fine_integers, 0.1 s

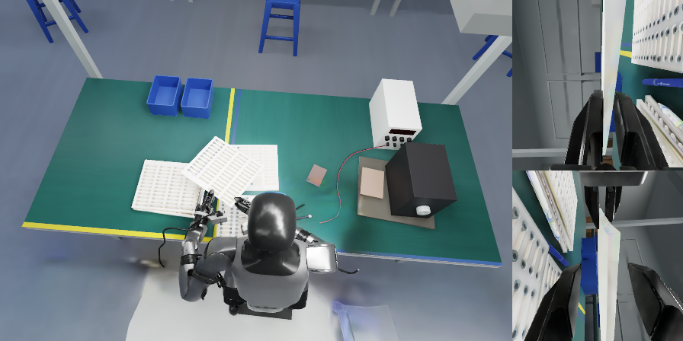R 223 125 95, 42 91 -1, 6 -1 100, 39. L 250 220 98, 98 -20 -4, -4 1 -100, 8. Camera -188 42 1165, 46 2 -89, 9 -100 2
22332,12474,9505,5042,20014,20039,3930,25002,21956,9772,-11328,13949,-13316,774

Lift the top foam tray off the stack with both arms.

22080,7965,10306,5670,20722,19547,3954,24992,21991,9778,-11322,13947,-13323,0
